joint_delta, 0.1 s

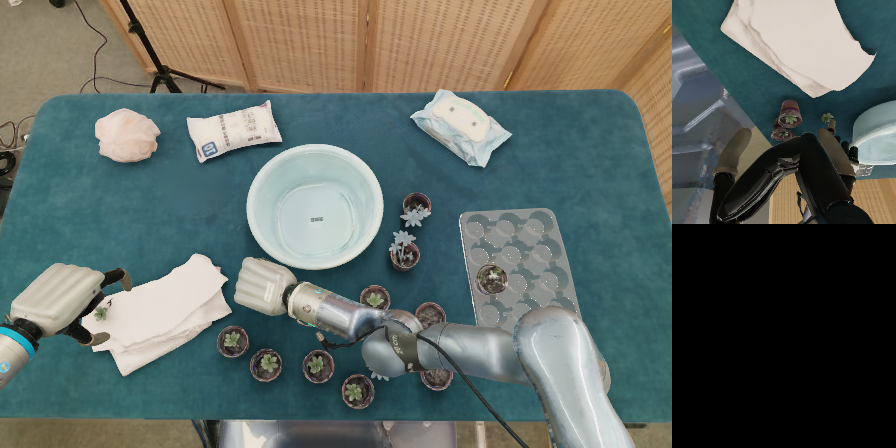R joints 73 -108 26 -67 -64 18 -58, 402 100 49, -7 3 -100, 32 95 1, 38, tips -19 95 119, -36 127 143, -29 81 87, -42 78 75, -55 82 61. L joints -8 -50 -39 -105 91 16 -2, 360 326 177, -18 -50 -85, 94 -33 0, 68, tips 33 80 127, 49 138 137, 46 76 89, 53 76 66, 69 76 56. Camera 209 -26 859, 37 0 -93, -6 -100 -2

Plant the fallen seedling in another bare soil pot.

R491487503512475499512507t500500500i500500500 L500500500500500500500506t500500500i500499500
